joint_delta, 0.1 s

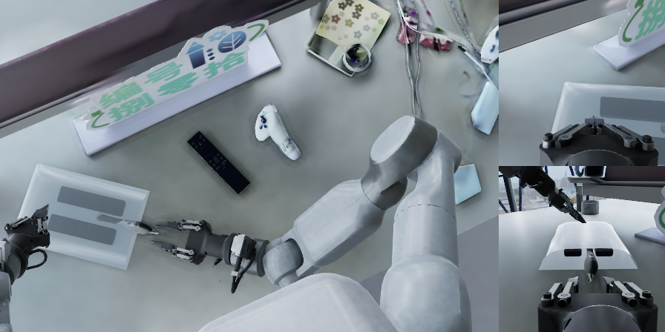R joints -11 56 -98 95 52 29 38, 360 77 13, 58 73 -36, 78 -62 0, 35. L joints 59 -46 -14 -89 -22 31 26, 510 272 33, 59 -39 -71, -55 -84 0, 0. Camera 106 -24 1330, 23 -10 -97, -42 -91 0

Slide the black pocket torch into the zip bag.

R475493513479465527497501
